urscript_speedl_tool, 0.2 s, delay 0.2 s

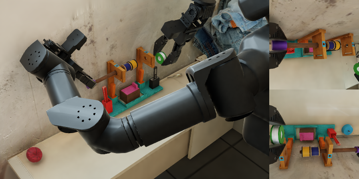R 97 679 1068, -41 88 24, -57 -45 68, 43. L -155 715 967, 38 78 50, 65 16 -74, 23. Camera 904, 0 61 79, 100 0 0

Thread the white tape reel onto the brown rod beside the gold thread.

speedl(in_tool([0.030, 0.104, 0.100, -0.10, 0.04, -0.05]), a=5) # right
rq_move(201) # right
speedl(in_tool([0.000, 0.000, 0.000, 0.00, 0.00, 0.00]), a=5) # left
rq_move(250) # left
